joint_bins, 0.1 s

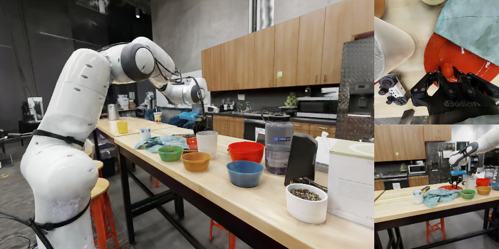R joints -8 24 6 -92 -3 117 26, 679 -32 36, 1 0 -100, 45 89 1, 40. Camera -179 -478 294, 84 52 -16, 52 -85 -6

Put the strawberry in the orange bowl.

128 127 128 131 128 125 128 0
